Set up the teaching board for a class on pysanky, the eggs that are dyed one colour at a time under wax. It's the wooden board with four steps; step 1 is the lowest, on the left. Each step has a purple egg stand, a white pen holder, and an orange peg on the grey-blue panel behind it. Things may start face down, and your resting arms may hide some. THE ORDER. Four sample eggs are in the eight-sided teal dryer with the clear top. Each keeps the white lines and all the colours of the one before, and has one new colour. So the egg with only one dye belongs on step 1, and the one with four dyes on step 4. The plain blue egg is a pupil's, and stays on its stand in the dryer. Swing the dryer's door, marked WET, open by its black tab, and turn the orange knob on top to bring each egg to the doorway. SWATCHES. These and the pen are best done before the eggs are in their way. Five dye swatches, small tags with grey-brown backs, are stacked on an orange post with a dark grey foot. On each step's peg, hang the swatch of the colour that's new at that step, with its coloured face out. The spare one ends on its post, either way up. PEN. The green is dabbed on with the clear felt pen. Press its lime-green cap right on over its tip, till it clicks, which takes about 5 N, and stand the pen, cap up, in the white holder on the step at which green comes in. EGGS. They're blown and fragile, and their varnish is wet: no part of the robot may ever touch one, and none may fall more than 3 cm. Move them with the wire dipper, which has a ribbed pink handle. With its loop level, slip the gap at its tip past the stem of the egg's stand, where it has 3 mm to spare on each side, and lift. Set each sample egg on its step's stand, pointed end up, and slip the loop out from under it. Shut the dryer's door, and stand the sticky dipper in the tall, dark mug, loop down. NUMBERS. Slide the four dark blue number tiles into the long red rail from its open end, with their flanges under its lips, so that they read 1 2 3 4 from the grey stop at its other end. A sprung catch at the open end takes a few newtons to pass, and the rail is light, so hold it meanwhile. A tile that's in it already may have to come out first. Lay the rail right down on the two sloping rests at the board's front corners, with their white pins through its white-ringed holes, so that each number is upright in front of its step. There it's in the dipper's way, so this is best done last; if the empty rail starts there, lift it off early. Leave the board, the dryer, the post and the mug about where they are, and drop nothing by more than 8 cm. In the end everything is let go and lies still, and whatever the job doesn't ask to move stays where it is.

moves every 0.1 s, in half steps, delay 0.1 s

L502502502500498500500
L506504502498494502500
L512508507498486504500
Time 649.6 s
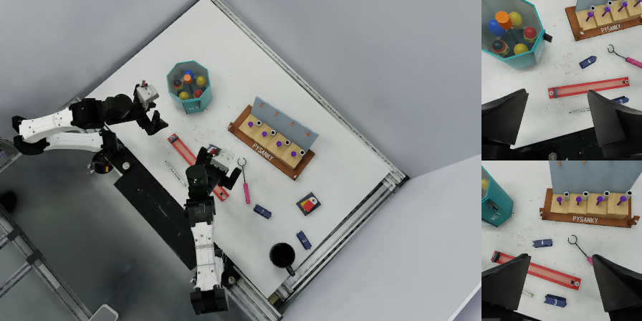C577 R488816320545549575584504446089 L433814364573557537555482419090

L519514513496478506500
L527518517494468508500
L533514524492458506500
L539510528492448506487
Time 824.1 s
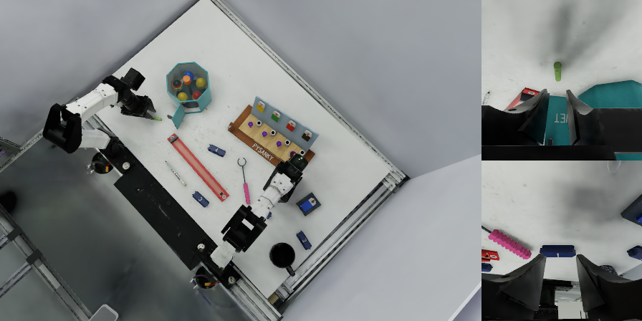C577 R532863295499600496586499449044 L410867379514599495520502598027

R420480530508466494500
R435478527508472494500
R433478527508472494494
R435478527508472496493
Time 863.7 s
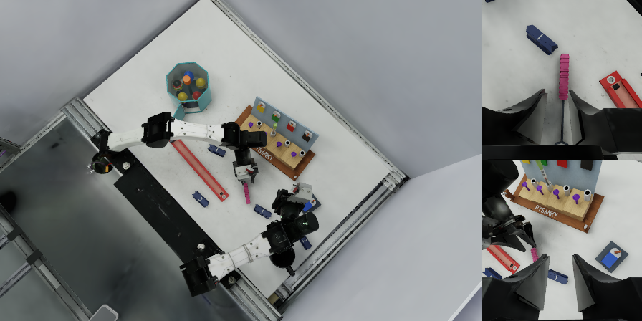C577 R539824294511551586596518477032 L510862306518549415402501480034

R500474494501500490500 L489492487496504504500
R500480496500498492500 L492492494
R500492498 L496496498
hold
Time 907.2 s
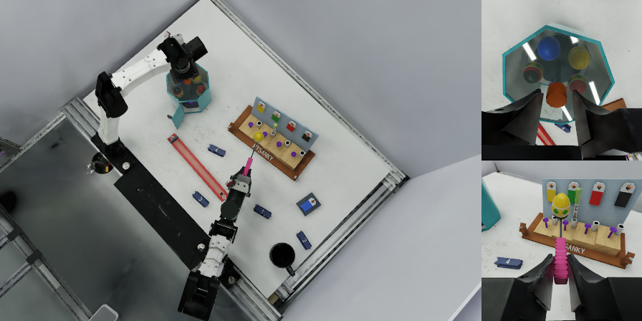C577 R508838318537509593593497463017 L448840408488594531593499538045

R530504544
R524488543508500494490
R520484539510500495490
R518486535508500494490
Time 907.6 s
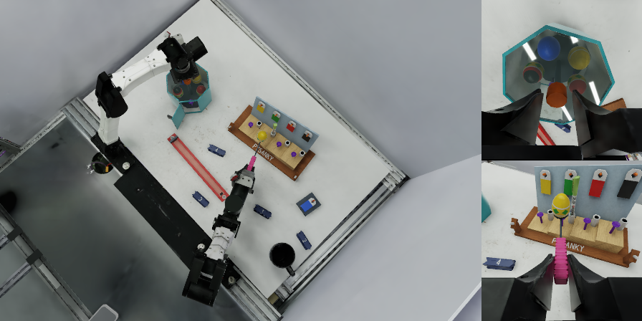C577 R511843321538512592592497462017 L448840408488594531593499538045

R516490533506500494490
R515490529506500496490
R515494527504500496490
R515496527504500496490
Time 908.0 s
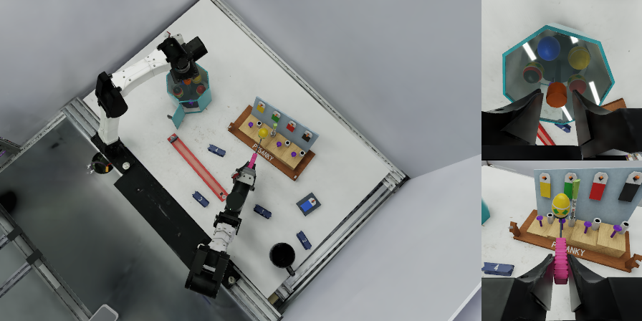C577 R512844324538511592592497462017 L448840408488594531593499538045

R515496527504500496490
R513496523
R511492519
R511490517504500496490
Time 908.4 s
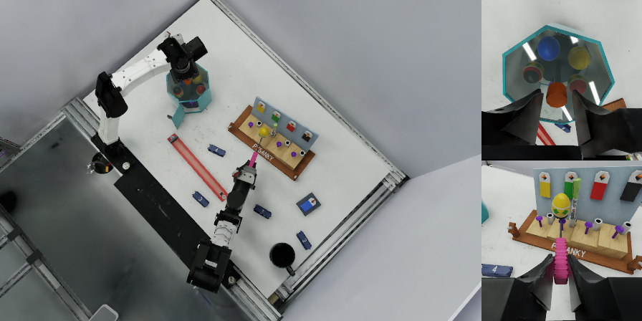C577 R513845325538510592592497462017 L448840408488594531593499538045

R511490517
R511492517
R509496514
R506498508
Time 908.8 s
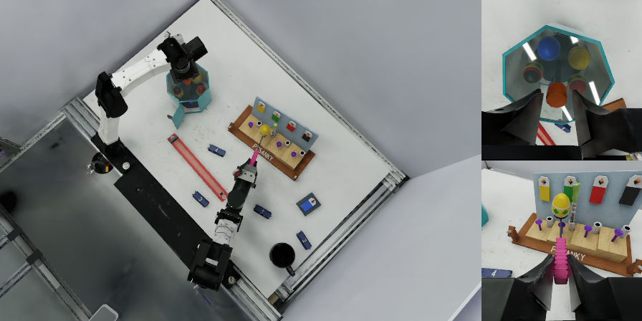C577 R514844327539509592592498461017 L448840408488594531593499538045

hold
hold
hold
hold
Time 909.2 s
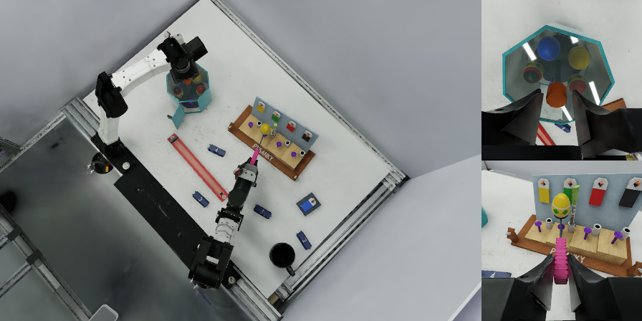C577 R514843327538508592592497462017 L448840408488594531593499538045

hold
hold
R500500498
R502500498 L500502500498502500500
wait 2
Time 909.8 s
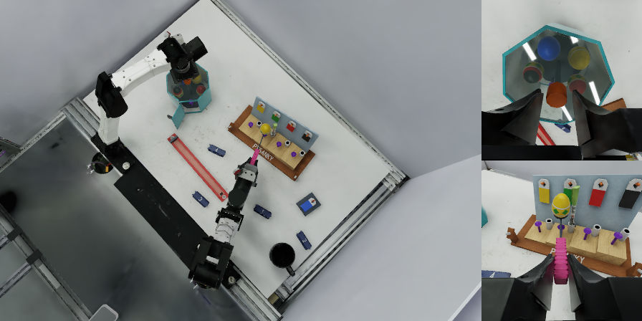C577 R514843327538508592592497462017 L448840408488594531593499538045

hold
hold
L500502500498502500476
L500502498498502500476
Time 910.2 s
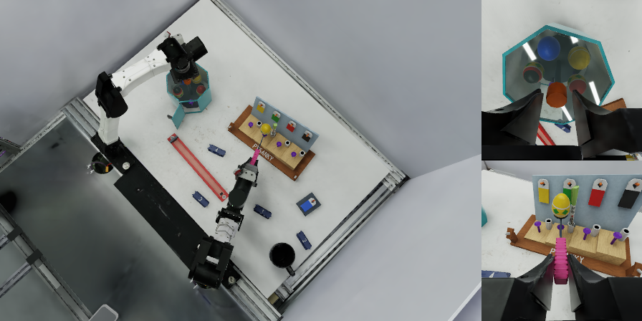C577 R514843327538508592592497462017 L448840408488594531593499538042

L500502498498502500482
L500502498498502500493
L500502498498502500493
L500502496498502500493
L502502496498510500490
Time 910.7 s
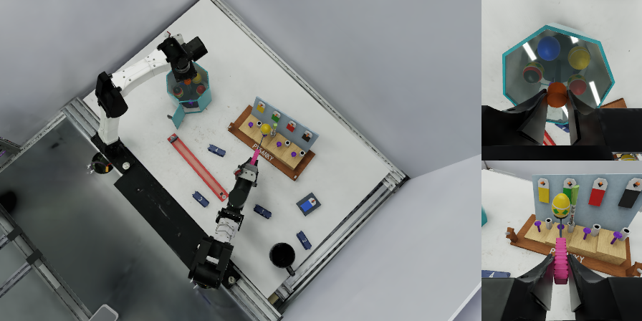C577 R514843327538508592592497462017 L448840408488594531593500538028

L502504496498516500490
R500504500 L502504498500530500490
R500508500498500500490 L502504498500542500490
R500518500494500502490 L504504498500552500490
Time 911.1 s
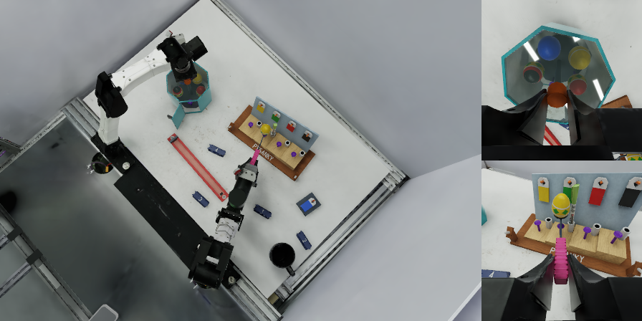C577 R514844327538509592592497462017 L448840408490594531595500530028

R500530500492500504490 L504504500500556500490
R500538500490500503490 L504504498500560500490
R500546500488500503490 L504504498502560500490
R500544500488500503490 L504504496502562498490
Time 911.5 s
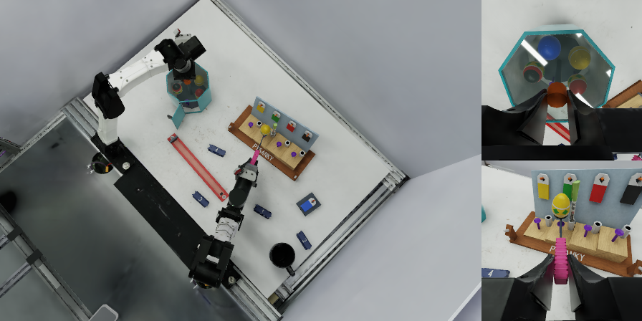C577 R514846327538511592592497462017 L449840409498595532600500505028

R500536500490500503490 L504504496502560498490
R500532500492500504490 L504504496502560498490
R500534498492500504490 L504504494500560500490
R500538498490500503490 L504504494500558500490
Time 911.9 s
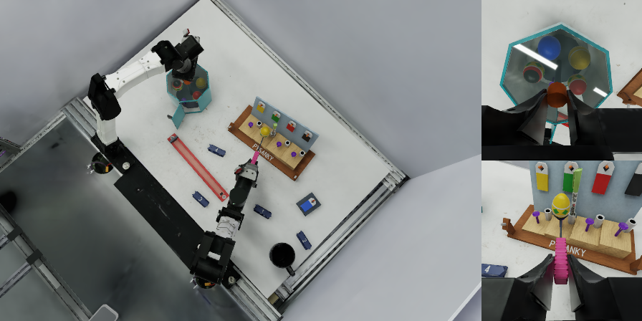C577 R514849327538514591592496462017 L450840409506594532598500480028

R500538498490500503490 L504504494500552500490
R500536498490500503490 L502504494502546498490
R500530498492500502490 L502504496502532498490
R500528498492500502490 L502504496502536498490
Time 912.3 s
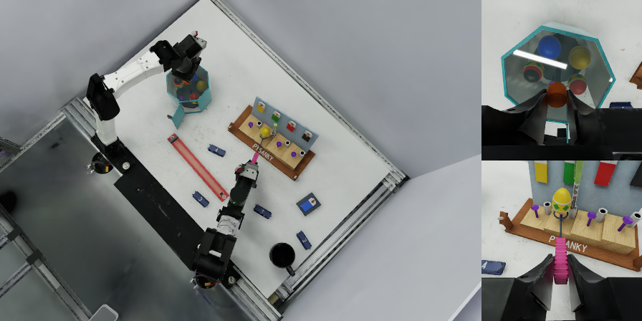C577 R514853327538518591593496462017 L451840409514595529589500454028

R500530498492500502490 L502504496502542498490
R500526498494500502490 L502504496502550498490
R500524498494500502490 L502504494502556498490
R500516498 L502504494502550498490
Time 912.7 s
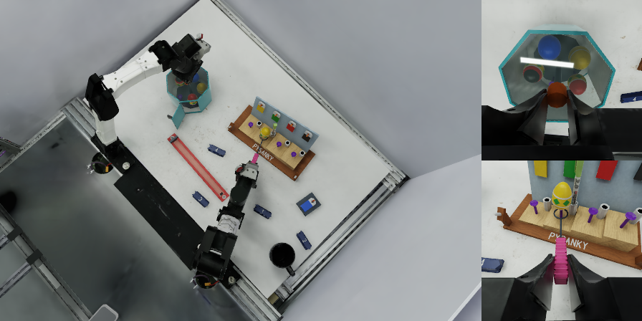C577 R514855327538520590593496462017 L452840409520595525578500437028

R500514498 L500504494502542498490
R500514498 L500504496502528498490
R498512496 L500504496500516498490
R498512494 L498504496500508496490
